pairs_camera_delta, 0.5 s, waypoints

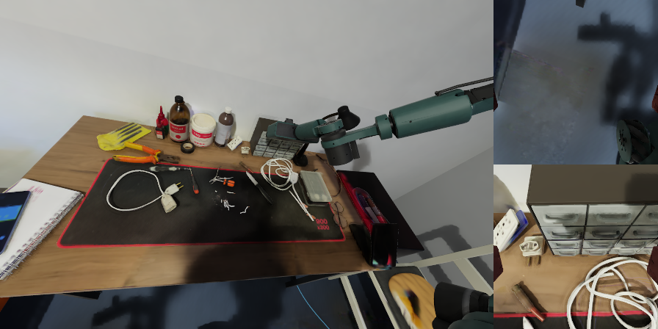R 126 -110 657, -24 -8 97, 96 12 25, 81. L -621 618 449, -37 39 84, 88 -14 45, 86. Base. Head -28 52. Camera 558, 27 -64 -72

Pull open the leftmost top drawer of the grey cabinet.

R: position x=-14 y=-1 z=+29 rotation rx=+0.1 ry=-0.2 rz=-0.1 grip=-19 | L: rotation rx=+0.0 ry=-0.1 rz=+0.1 | base forward=+0 left=+0 turn_left=+0.0
